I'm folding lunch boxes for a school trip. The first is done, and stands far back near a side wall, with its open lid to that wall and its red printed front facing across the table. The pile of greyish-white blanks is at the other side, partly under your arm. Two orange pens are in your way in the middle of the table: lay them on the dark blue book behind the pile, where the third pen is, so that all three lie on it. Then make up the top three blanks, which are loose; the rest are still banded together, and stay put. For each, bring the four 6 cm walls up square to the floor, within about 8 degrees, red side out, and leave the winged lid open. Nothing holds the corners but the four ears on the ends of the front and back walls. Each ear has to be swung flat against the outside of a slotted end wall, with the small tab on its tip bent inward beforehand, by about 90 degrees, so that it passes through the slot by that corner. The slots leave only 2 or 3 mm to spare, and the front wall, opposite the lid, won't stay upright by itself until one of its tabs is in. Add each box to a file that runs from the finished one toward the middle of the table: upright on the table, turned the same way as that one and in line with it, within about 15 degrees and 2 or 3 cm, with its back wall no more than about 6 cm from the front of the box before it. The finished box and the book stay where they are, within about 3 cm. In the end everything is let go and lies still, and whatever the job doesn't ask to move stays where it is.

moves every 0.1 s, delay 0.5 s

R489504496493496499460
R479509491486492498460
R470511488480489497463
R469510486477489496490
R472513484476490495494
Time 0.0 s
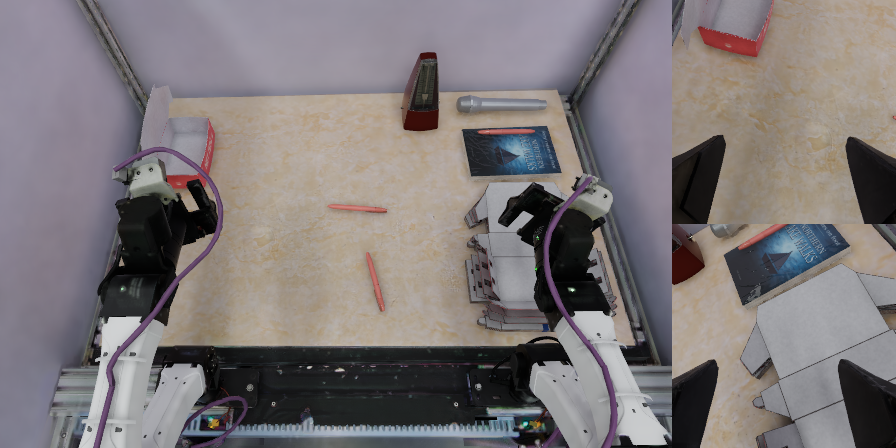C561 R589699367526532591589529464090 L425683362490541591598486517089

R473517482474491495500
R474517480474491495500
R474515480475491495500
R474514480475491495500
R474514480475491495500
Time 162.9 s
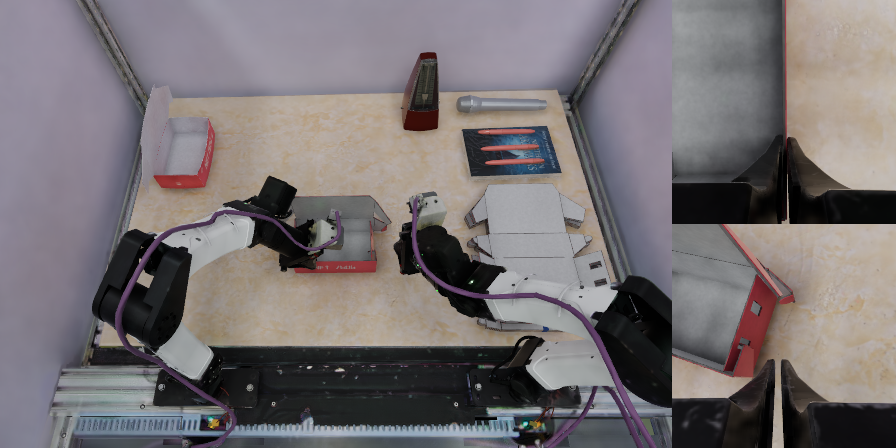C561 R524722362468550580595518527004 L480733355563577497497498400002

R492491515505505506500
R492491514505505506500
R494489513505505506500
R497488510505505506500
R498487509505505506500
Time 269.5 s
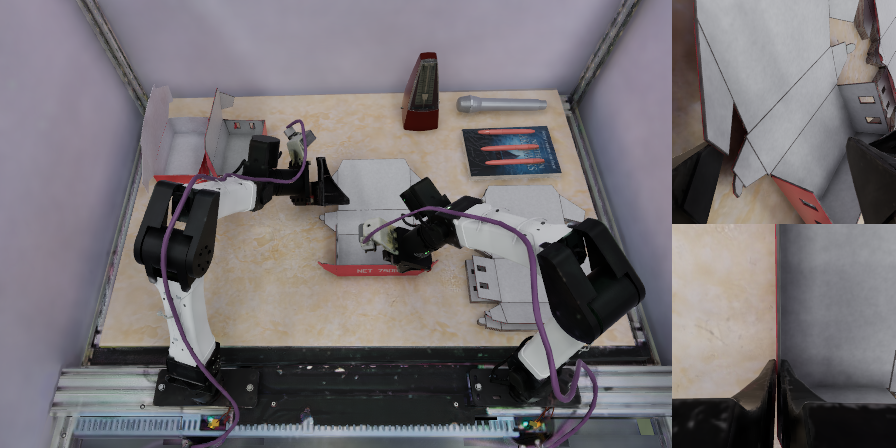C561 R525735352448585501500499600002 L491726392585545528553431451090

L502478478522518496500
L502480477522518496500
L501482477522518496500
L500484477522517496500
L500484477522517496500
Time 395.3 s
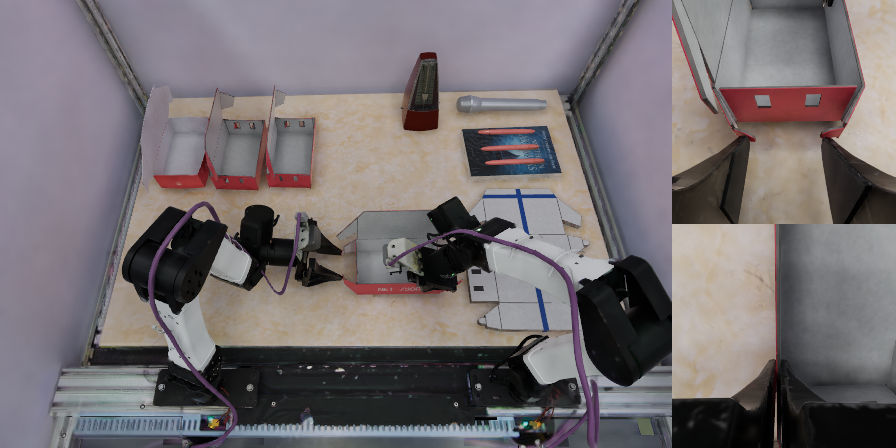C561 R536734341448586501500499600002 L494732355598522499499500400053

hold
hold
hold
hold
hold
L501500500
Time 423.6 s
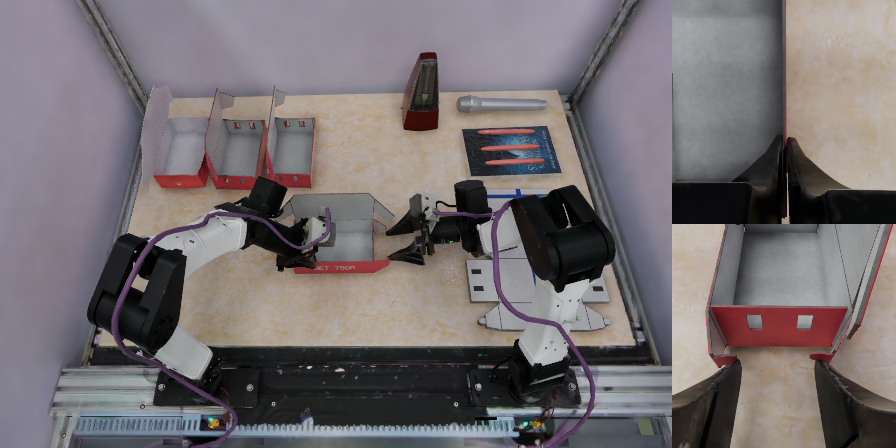C561 R520733366402520502501498600054 L480731355570571497497498400002

hold
hold
hold
R500499502
R499499502
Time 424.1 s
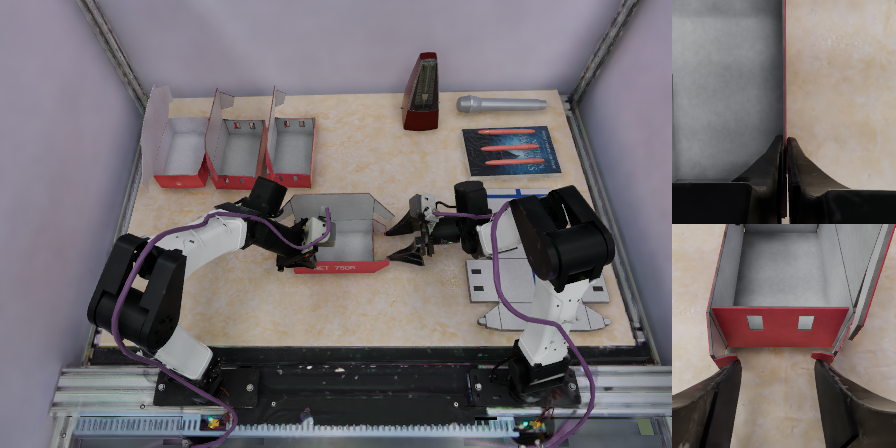C561 R519733366402520502502499600054 L480731355570571497497498400002

R499499502
R499499502
R499499502
R499498502
R499498502
R499498502
R499499502
R499498502
R500498502
R500499502
R500499502
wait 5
R499500501
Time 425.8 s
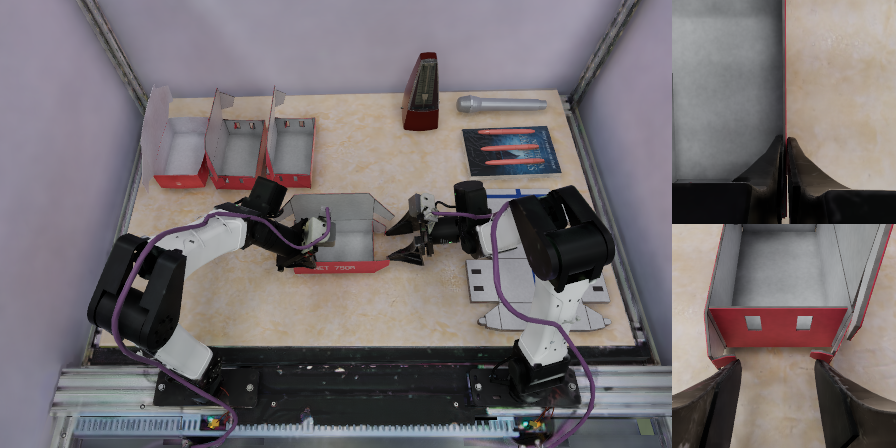C561 R519734366402521503502499600054 L480731355570571497497498400002

R499500502
R499500502
hold
hold
hold
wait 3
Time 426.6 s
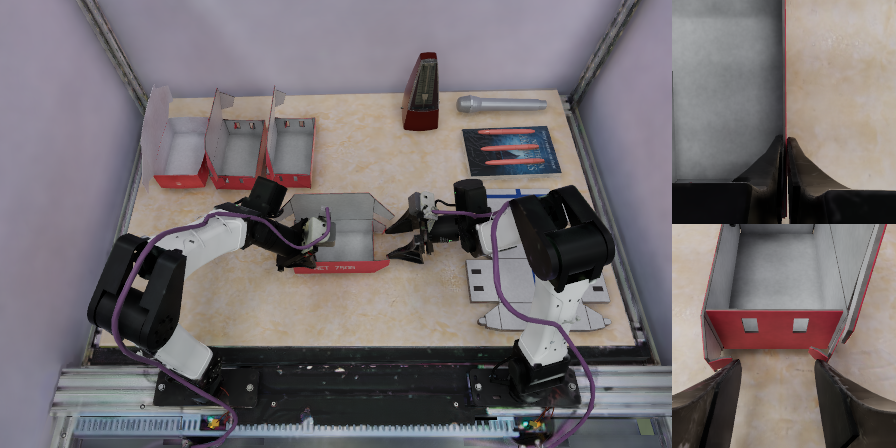C561 R519733367402521503502498600054 L480731355570571497497498400002

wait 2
R500501500499500500486
R500501500499500500486
R500502499499500500489
R500503497
R500503497
R500503497
R504503498
R507504498
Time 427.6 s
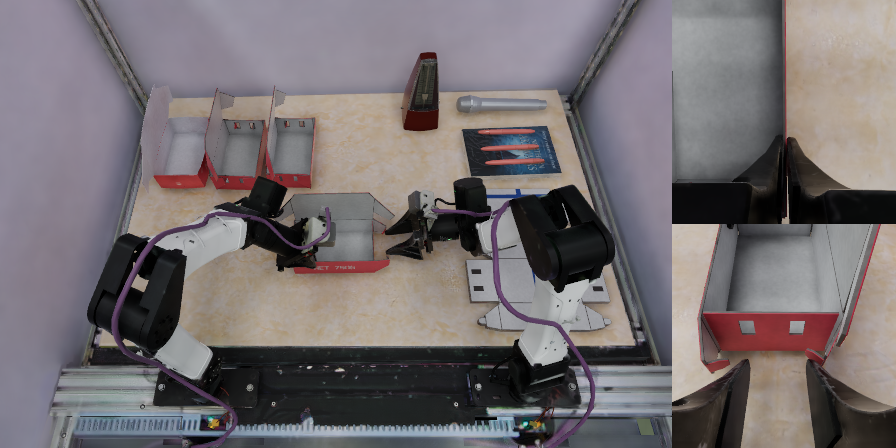C561 R519733368402520503502497600041 L480731355570571497497498400002

R510503499
R511503498
R509502498
R507500499
R504498498
R503498498
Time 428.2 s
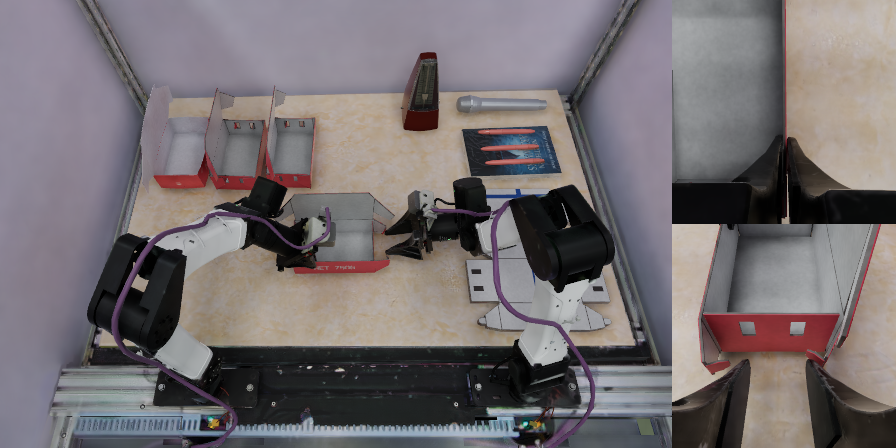C561 R519733368402520503502498600041 L480731355570571497497498400002

R503497499
R503497499
R502497499
R501497499
R500497499
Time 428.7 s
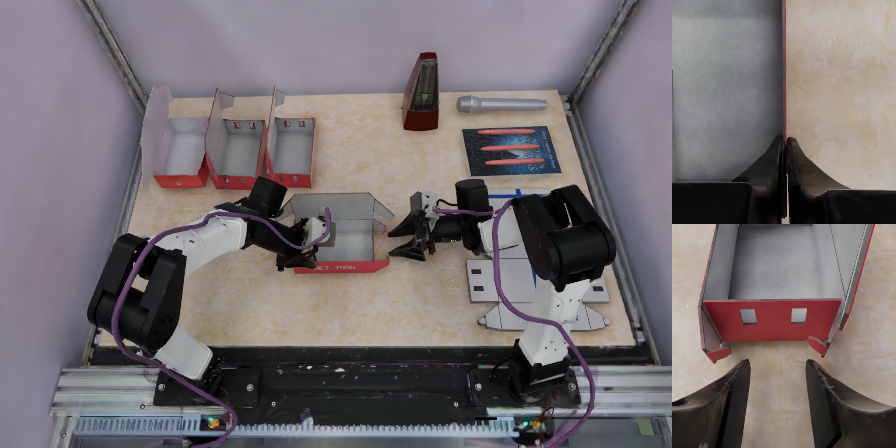C561 R521734367402522503503500600041 L480731355570571497497498400002

R500497500
R500498501
R500498501
R500498501
hold
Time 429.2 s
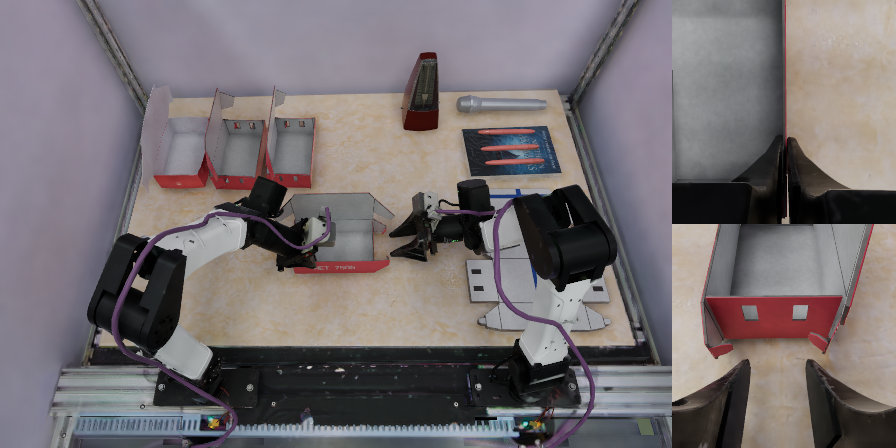C561 R521734367402521503503500600041 L480731355570571497497498400002

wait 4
R502501495501503500500
R505504489501506500500
R505506478500505500500
R504507474500504500500
R502504484502503499500
R498502492502502499500
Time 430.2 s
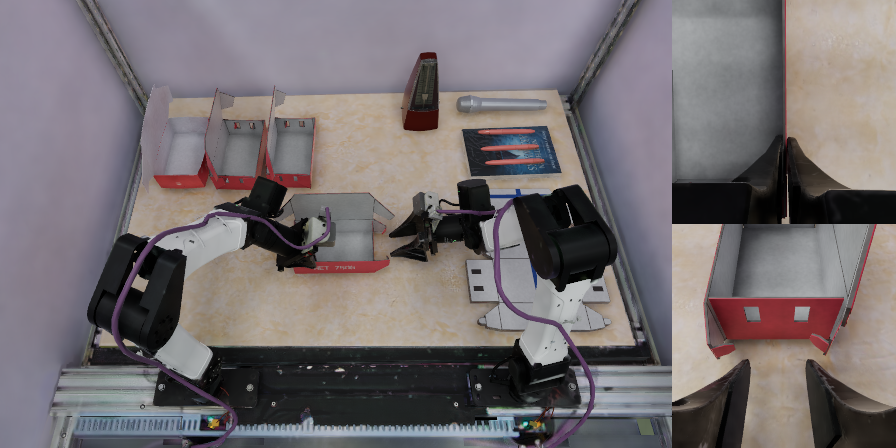C561 R521734367402520502502499600041 L480731355570571497497498400002

R494502497502501499500
R490503498501499498500
R487504497
R488505499499498498500
R489505504
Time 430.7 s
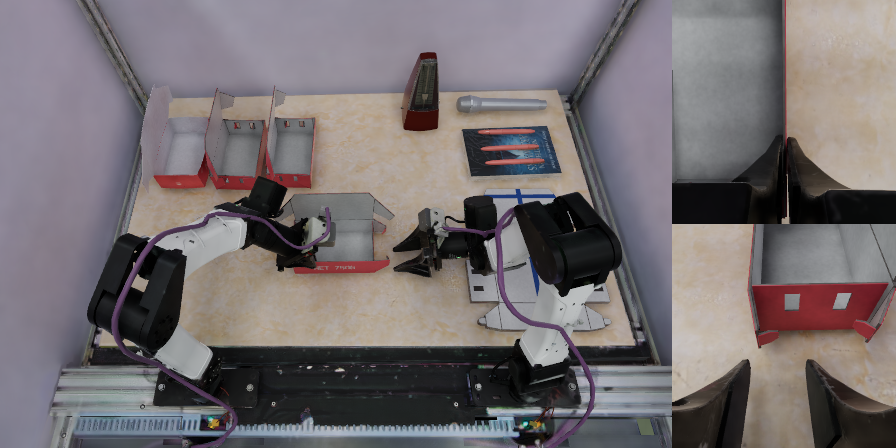C561 R523735359402519503503500600041 L480731355570571497497498400002

R492506509
R495509508497502497500
R497512507496502497500
R498512507496502497500
R498511509496503497500
